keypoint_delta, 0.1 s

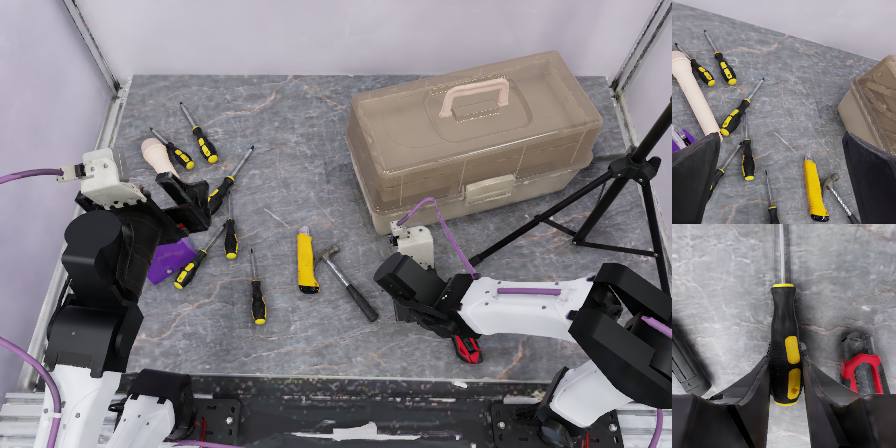R 104 944 385, -12 77 62, 98 0 19, 24. L -249 655 432, 6 16 99, 95 -32 -1, 89. Camera 962, -2 87 50, 100 3 0

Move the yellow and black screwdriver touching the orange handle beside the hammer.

R499484492526498505478499496 L500500500
